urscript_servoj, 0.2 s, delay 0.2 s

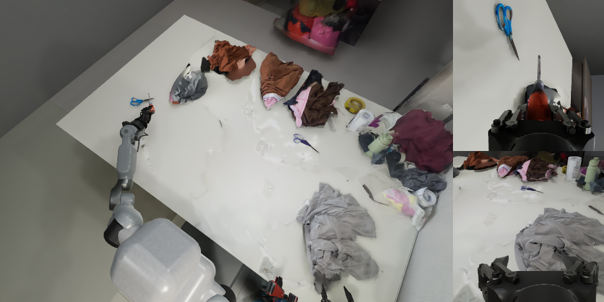R joints 55 -42 -67 94 37 -27 -79, 296 -572 267, 70 41 -59, 48 -88 -3, 89. L joints 49 -52 -60 -73 -113 14 -38, 578 725 158, 81 39 -43, 42 12 90, 34. Camera 120 -162 1367, 36 25 -90, 57 -82 0
servoj([0.9666, -0.7300, -1.1733, 1.6368, 0.6478, -0.4654, -1.3819]) # right
rq_move(0) # right
servoj([0.8466, -0.9028, -1.0457, -1.2790, -1.9781, 0.2416, -0.6694]) # left
rq_move(157) # left

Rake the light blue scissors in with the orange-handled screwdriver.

servoj([0.4014, -0.8299, -0.9643, -0.8481, -1.9666, 0.0450, -0.7845]) # left
rq_move(255) # left
